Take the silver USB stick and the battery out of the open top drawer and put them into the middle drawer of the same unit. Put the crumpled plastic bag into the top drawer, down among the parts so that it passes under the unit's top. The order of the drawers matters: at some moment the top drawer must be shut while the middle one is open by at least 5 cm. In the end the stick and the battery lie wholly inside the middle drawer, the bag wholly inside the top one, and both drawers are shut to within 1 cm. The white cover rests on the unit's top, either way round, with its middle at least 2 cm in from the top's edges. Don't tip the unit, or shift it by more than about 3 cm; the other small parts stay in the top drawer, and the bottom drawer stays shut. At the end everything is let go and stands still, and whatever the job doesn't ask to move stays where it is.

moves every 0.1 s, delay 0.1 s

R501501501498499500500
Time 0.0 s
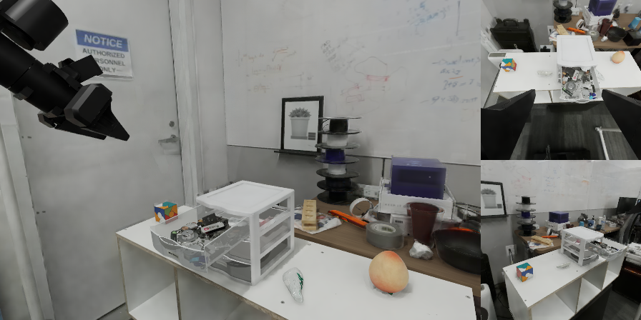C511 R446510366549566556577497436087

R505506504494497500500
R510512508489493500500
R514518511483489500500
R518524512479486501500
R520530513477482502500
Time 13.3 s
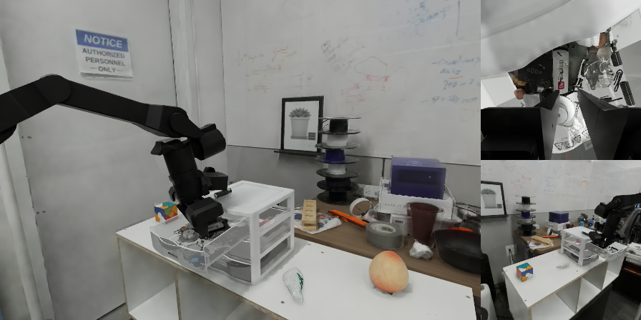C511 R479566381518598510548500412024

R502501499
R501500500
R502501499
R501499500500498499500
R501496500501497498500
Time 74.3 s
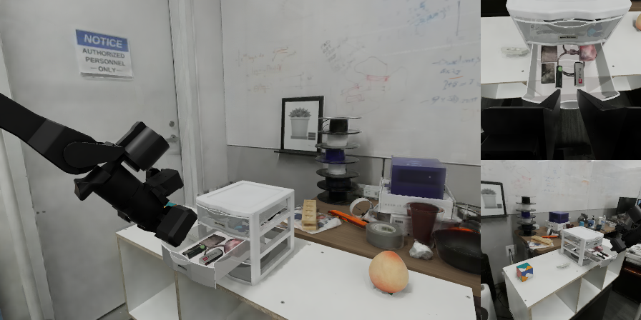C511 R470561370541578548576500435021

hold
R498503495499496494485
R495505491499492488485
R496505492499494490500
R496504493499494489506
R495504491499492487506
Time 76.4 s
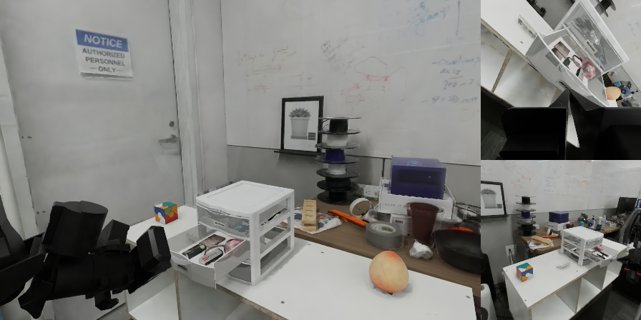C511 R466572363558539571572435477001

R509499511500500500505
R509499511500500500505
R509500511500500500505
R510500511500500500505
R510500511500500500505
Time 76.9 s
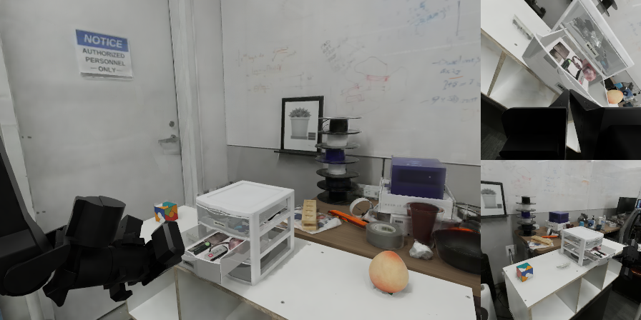C511 R470572369557540572573435477001

R509499512500500500505
R509499512500500500505
R509499512499500500505
R510499512499500500505
R510499512500500500505
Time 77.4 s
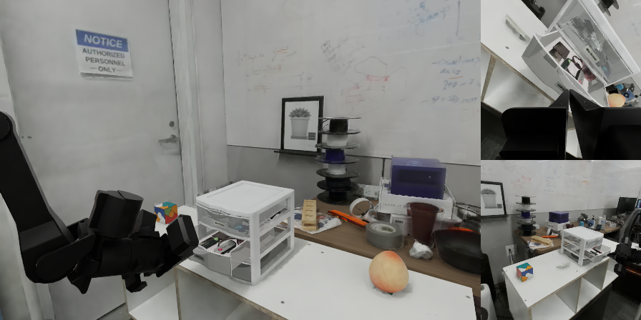C511 R475572374557540571573435478001

R508500510500500499505
R507500510500500500505
R509500511500500500505
R510499512500500500505
R510500511500500500505
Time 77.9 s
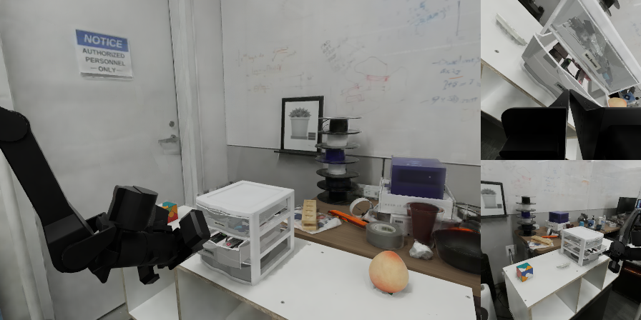C511 R479572380557540571573435478001

R509500511500500500505
R509499512500500500505
R509499512500500500505
R508500511500500500505
R505500507500500500505
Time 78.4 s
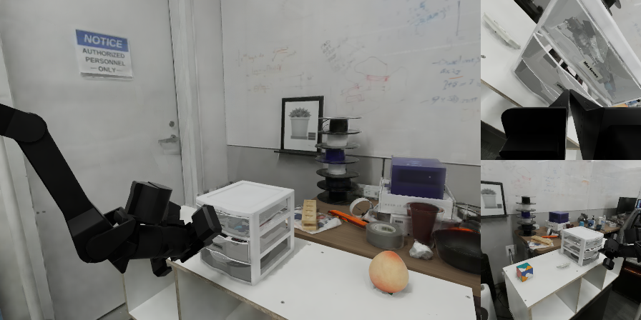C511 R484572385557540571573435478001

R503500504500500500505
R494493496500500500524
R485486489500500500524
R480485494495496497512
R479486503491492495500
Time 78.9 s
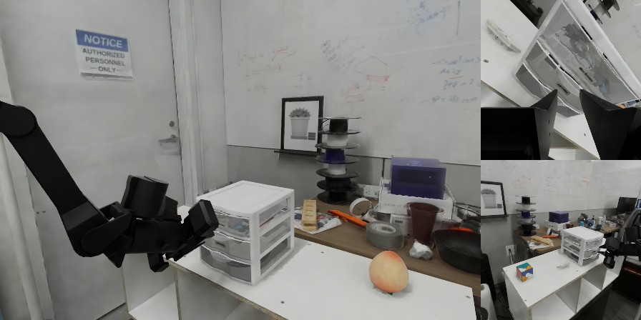C511 R481569385557541571573435479027

R479485509489489494500
R479486510488489495500
R480485511488489494500
R479485511488489494500
R479486510489489494500
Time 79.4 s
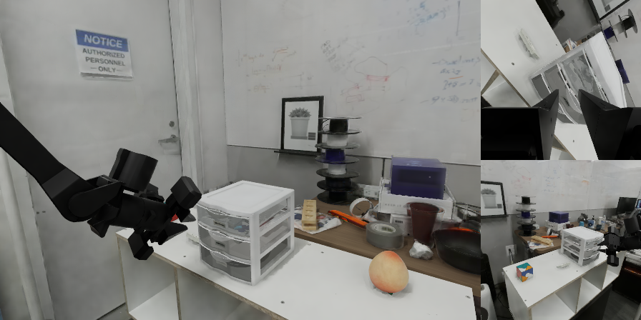C511 R469561389547551572567426508025

R480486510489489494500
R488492506493493496500
R496496502497498498500
hold
hold
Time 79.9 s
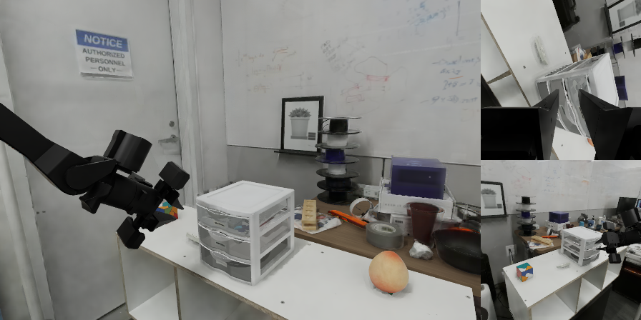C511 R465557392543556571561424522025

R501503504
R502509515496499500500
R501519528491498499500
R500528538487497497500
R496536545484497496500
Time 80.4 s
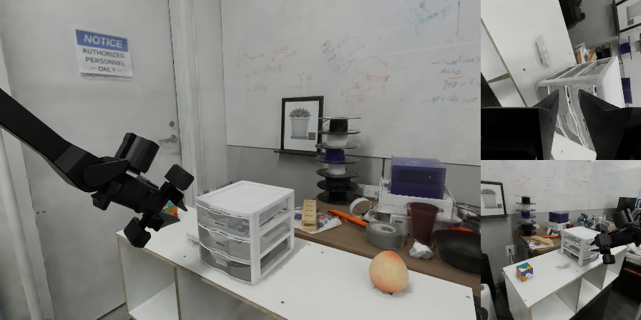C511 R465562399542560568560426529025

R491541547483496495500
R487542544483495495500
R485541537485495495500
R485533528488496495500
R491520516492498496500
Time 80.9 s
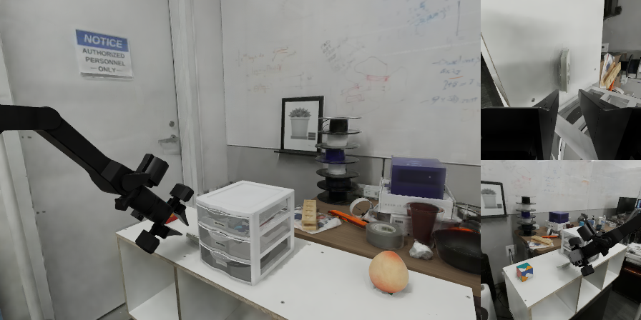C511 R459583420543573553551432553025

R496508506496499499500
R500502501
hold
hold
hold
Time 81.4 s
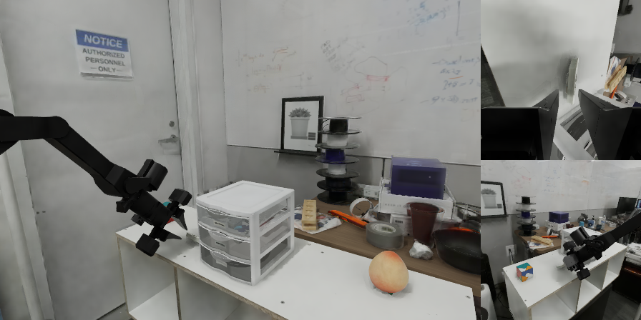C511 R457586423544575549549434557025

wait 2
R504503503500501500500
R509506506
R511506508500502500500
R511506508
R507504506
R505507505
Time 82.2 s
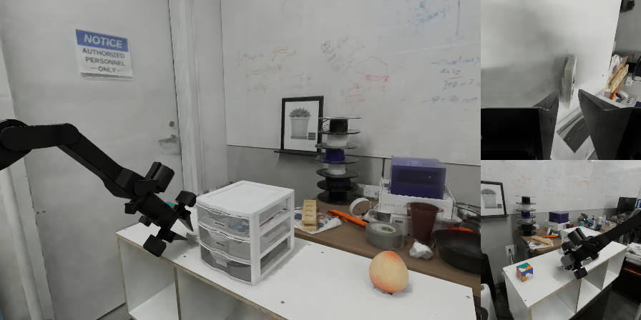C511 R461589426545575548550434556025

R506509507
R505509507
R504505505
R503504503
R502503502500500500485
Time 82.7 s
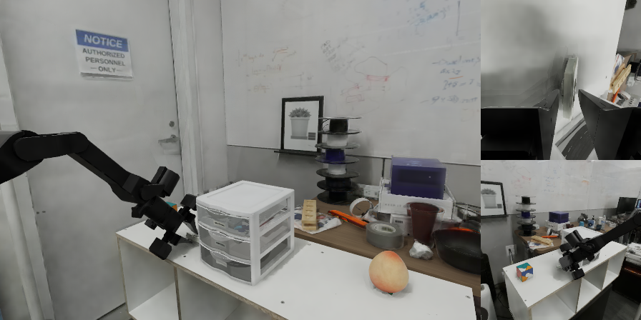C511 R464593429545575548550434556025

R501501501501500500485
R500500500500500500494
R500500500500500500495
hold
hold
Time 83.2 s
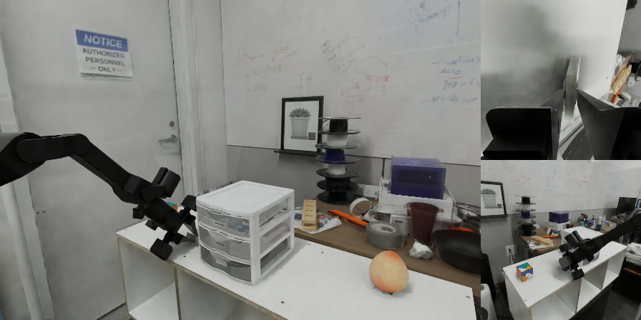C511 R464593429545575548550434556015

R497486496500500500505
R495471494
R494454491
R494446489500502500500
R493444487
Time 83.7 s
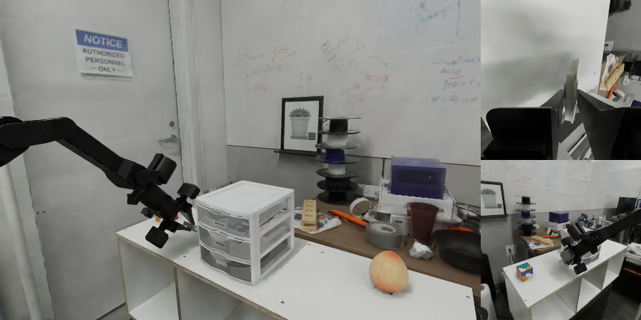C511 R462580426545575548550434556015

R494444487
R498443488501501499500
R501444488501502499500
R513449484500502500500
R524455479
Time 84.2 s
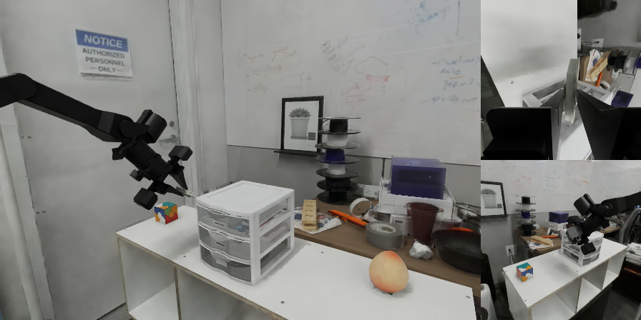C511 R462552421547575547552434554015

R535462476500502500500
R538468475500502500500
R524481485
R508494495
R498500501
